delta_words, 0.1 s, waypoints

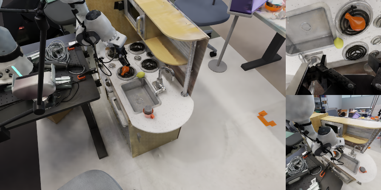R -89 783 886, 37 92 16, -20 -9 97, 87. Camera 945, 0 78 63, 100 0 0

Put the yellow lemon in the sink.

R right 31 down 47 away 10 tipnear 2 ccw 1 tipleft 1
